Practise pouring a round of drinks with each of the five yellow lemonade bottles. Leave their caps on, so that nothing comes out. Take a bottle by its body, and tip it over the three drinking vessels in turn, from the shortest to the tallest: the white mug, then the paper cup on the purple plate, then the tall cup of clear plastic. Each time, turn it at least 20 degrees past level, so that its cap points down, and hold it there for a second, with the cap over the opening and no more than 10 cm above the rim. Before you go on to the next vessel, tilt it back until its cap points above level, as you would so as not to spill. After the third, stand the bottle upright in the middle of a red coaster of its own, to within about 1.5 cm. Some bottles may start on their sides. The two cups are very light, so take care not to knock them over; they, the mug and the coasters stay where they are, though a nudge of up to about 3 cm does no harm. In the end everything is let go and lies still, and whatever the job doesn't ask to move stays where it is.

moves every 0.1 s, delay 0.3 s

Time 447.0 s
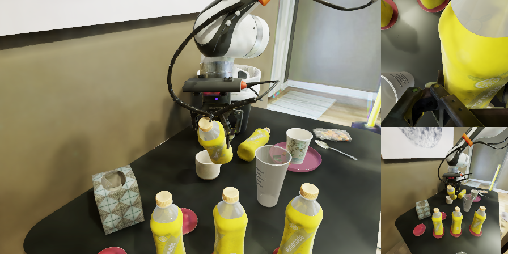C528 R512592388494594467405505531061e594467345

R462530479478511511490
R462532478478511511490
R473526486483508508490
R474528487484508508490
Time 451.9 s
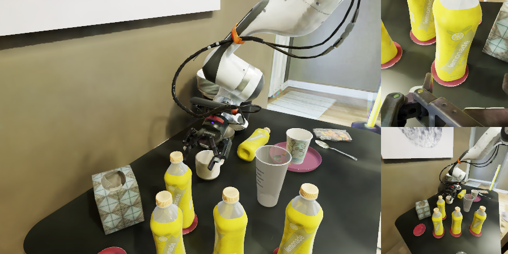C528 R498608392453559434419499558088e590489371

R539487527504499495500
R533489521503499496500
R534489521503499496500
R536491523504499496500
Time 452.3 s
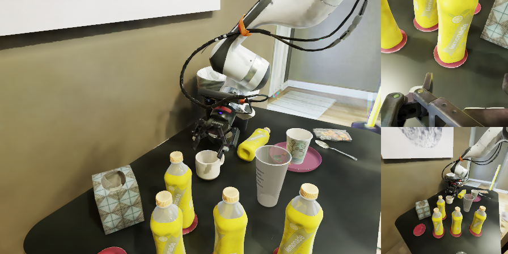C528 R506605402455563437419500558088e593486371

R540491526505499496500
R534492521503499497500
R535492521503499498500
R536494522504499499500
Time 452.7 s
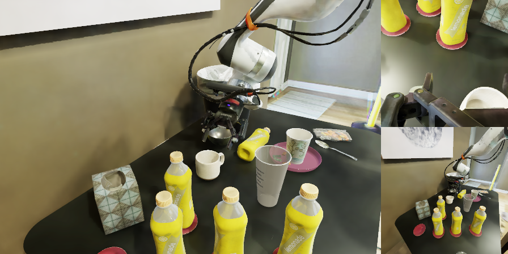C528 R514604410457568441419500559088e596484372

R540495526505498499500
R534495520505498499500
R535496521505497500500
R535497522506497500500
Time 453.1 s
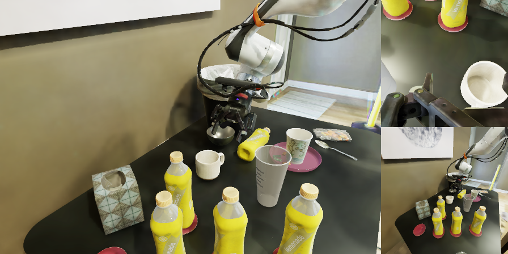C528 R523603419458572445420500560088e598483372

R539499526507497501500
R533499522506497501500
R534500524506498501500
R534502526507498502500
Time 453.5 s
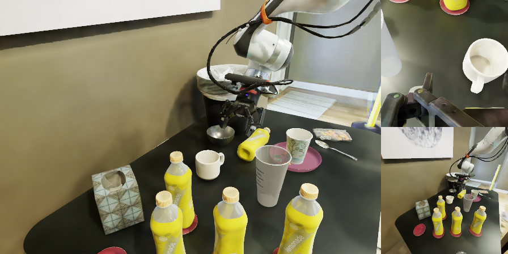C528 R532603427459575449420498560088e601482374

R537504529508498502500
R531503524507498502500
R531506526507498502500
R532508528507497502500
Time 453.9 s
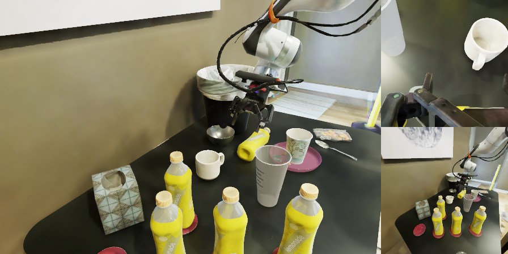C528 R541604435458578453420494560088e604482375

R534511532508497502500
R529511527507497502500
R529515529506498502500
R528517532506498502500
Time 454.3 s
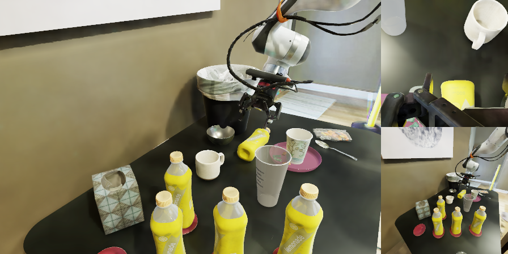C528 R550604443457580458421489560088e607482377

R528519534507498502500
R524517531506498502500
R520517528505497502500
R515516526503497502500
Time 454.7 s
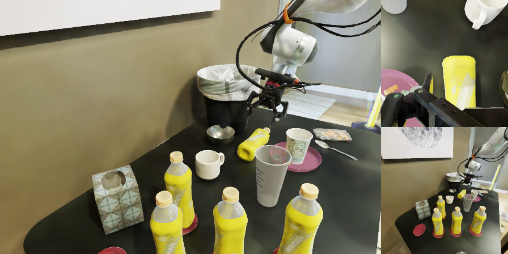C528 R558607451455581462422485560088e610484380

R511515524503497501500
R509514520502497501500
R508512516501497501500
R508510513501497501500
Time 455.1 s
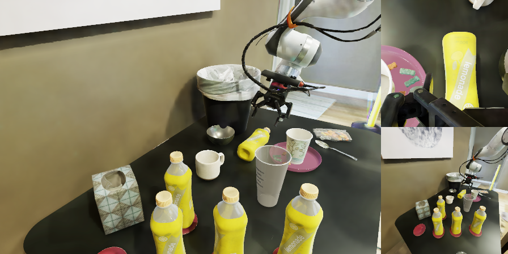C528 R564610459454582466422482560088e612488384

R508509511500496502500
R508508509500496502500
R508507508500496502500
R507507508500496501500
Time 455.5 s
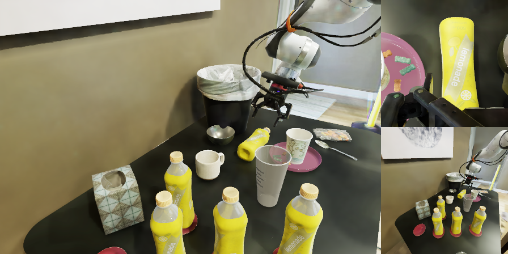C528 R565613463454583467423481560088e612492386

R506505505500496501500
R505504503500496501500
R504503500499496501500
R505503499499496501500
